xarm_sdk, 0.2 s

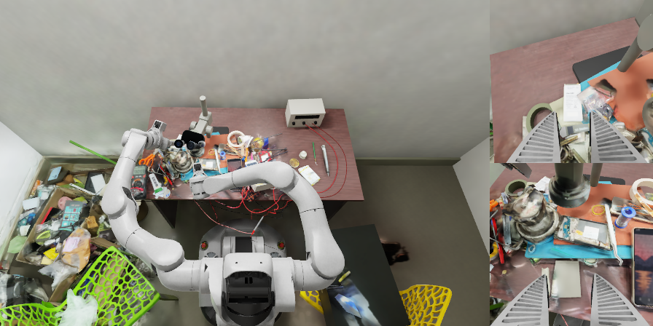R 489 211 93, 46 10 -88, 21 -98 0, 70. L 713 387 115, 51 -19 -84, -36 -93 0, 49. Camera -105 27 1388, 48 -2 -88, 0 -100 2
right.set_servo_cartesian([488.5, 211.4, 93.1, -179.9, -28.3, 12.1])
right.set_gripper_position(493)
left.set_servo_cartesian([713.1, 386.6, 114.6, -179.9, -33.0, -21.1])
left.set_gripper_position(350)

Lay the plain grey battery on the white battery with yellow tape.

right.set_servo_cartesian([489.8, 220.6, 86.2, -180.3, -28.0, 11.4])
right.set_gripper_position(491)
left.set_servo_cartesian([713.1, 386.7, 114.6, -179.8, -33.0, -21.1])
left.set_gripper_position(345)
